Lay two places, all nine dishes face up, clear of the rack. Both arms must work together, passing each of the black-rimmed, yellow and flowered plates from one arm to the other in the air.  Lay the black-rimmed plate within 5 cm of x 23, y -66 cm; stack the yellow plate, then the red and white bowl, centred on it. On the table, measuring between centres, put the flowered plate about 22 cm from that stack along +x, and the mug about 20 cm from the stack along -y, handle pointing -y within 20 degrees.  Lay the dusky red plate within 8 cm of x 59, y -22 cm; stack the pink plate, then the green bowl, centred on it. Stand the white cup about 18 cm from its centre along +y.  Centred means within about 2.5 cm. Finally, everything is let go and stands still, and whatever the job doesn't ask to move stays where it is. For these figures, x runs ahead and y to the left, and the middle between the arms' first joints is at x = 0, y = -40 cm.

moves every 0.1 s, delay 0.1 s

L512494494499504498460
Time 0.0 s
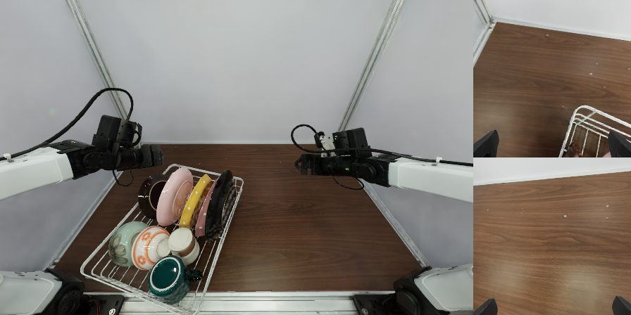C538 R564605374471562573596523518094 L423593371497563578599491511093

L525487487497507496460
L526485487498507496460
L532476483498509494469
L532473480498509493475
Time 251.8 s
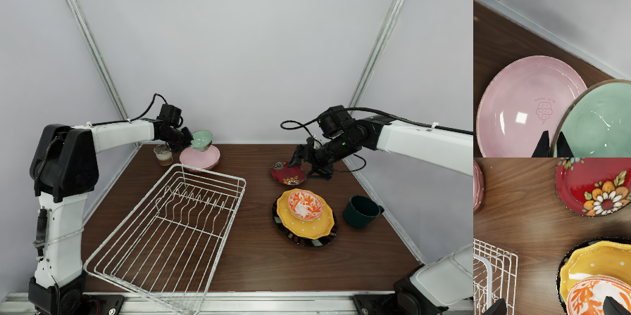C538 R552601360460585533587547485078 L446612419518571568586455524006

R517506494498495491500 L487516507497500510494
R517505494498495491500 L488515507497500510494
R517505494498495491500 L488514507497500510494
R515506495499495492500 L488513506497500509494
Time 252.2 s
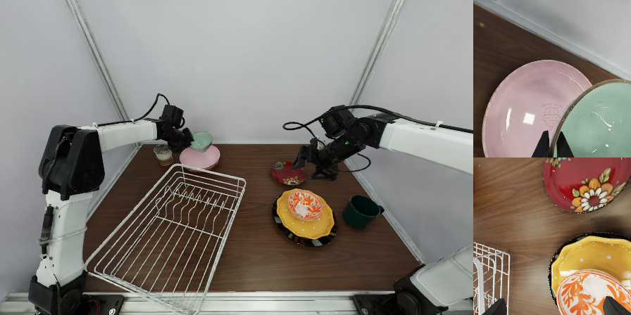C538 R555601359464588532589543482078 L445614421514573567588460525006

R512506495499494493500 L489512503497500507494
R510505496500494494500 L490511501497500506494
R509506496500494494500 L491510500497500505494
R508506497500494494500 L492509501497500505494
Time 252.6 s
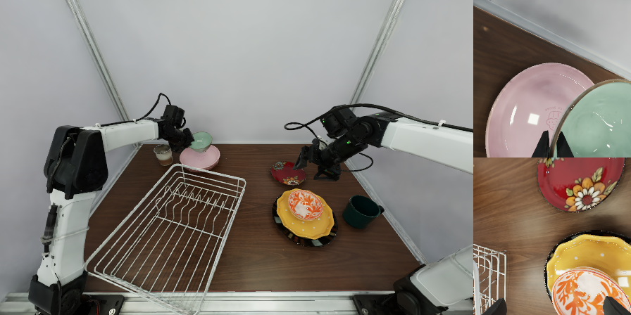C538 R556601358465588532589542482078 L444615421512573567589462525006

R508506497500494494500 L492509501498500504494
R507506497500494495500 L493509501498500504494
R504505498500495496500 L494508499498500503494
R502504499500496497500 L495506499
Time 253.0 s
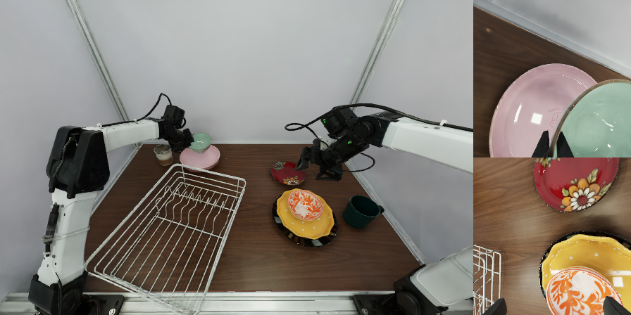C538 R558602358467589531591539485078 L443616422510575566590466525006

R500503499500497499500 L498503499
R499503500
R499503500 L501498500
R499503500 L501498500
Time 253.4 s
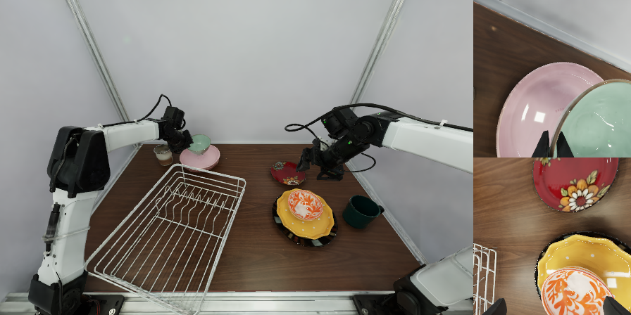C538 R558602357468590531592537487078 L442617421509575565591467526006

R499503500 L501498501
R500503500 L501499500
R500503501 L501499500
R500503500 L501498500
R500503500 L501499500
R500502500
hold
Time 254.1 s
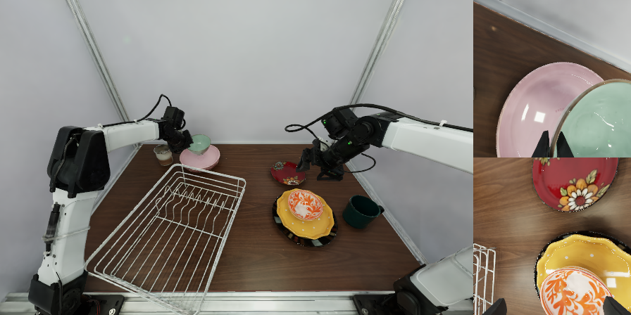C538 R559602357468590530592537487078 L442617421509575565591467526006

hold
hold
hold
hold
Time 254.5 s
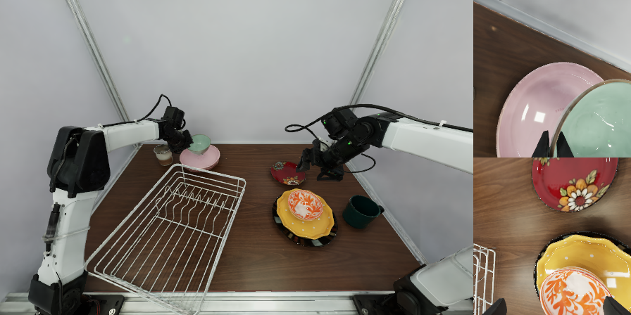C538 R559602357468590530592537487078 L442617421509575565591467526006

hold
L500509500497496499494
L499520500494493498494
L498526500492491498494
L495532499490490499494
L494531497490490500494
L494526496491491500494
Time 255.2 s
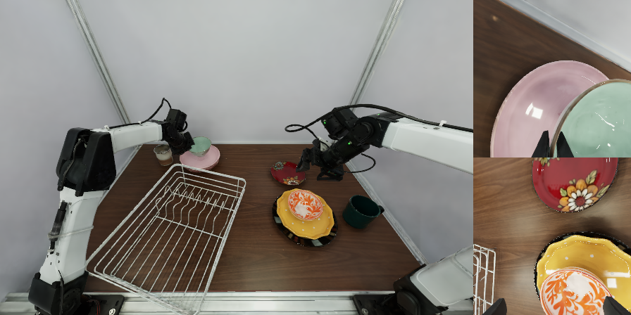C538 R559602357468590531592537487078 L442623423507578562588466533006

L495516496493493500514
L496509497496495500508
L497505497497497501507
L496511493495498502500
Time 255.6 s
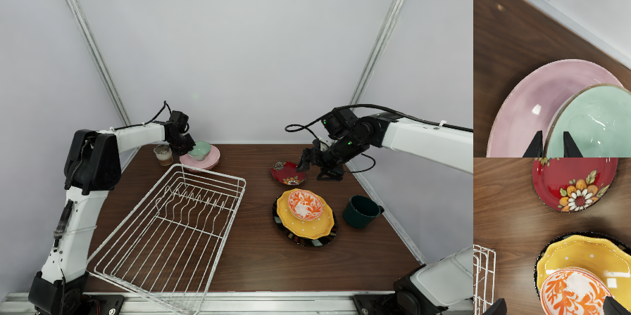C538 R558602357468590531592537487078 L441625424505580560586465538014

L495513492495498502500
L495513492495498502500
L495513492495498502500
L496513493495499502536
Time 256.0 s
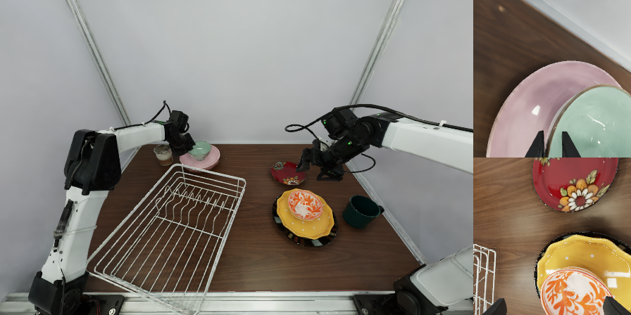C538 R558602357468590530592537487078 L441625423504580560585466539014

L497512493495500502536
L498511495496500502524
L498509496497500502500
L499507498
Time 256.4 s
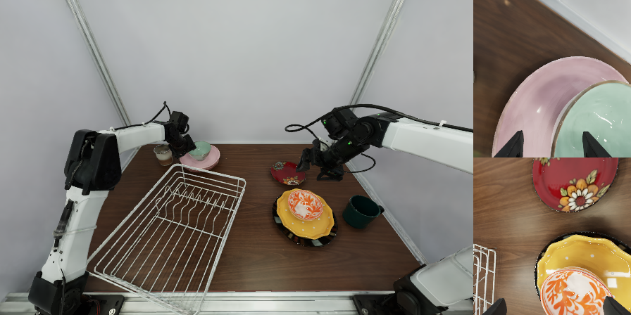C538 R558602357468590530592537487078 L440627422503582558585468541050

L500503500
L500492498
L501482497
L501470494
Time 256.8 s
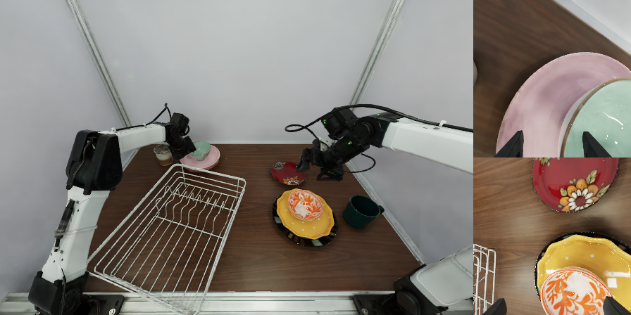C538 R558602357468590530592537487078 L440628421502583556586470542050

L502457492
L502444487503500499500
L503432483504501499500
L504422480505501498510
